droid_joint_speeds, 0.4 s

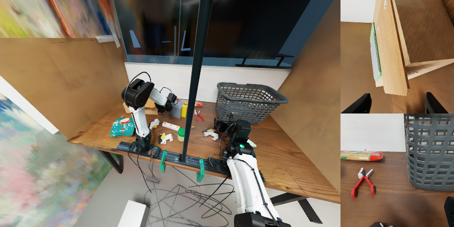R joints -2 2 3 -11 -6 2, 238 -237 184, 99 6 -16, 6 -100 -2, 110. L joints -20 91 44 -7 -60 34, 358 278 145, 57 72 -40, -18 -36 -91, 55. Camera -296 9 621, 76 17 -63, 22 -98 0

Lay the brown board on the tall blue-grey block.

[0.00, 0.00, 0.00, 0.00, 0.00, 0.00, 0.00, 0.10, 0.03, 0.00, 0.15, 0.07, 0.15, 0.50]
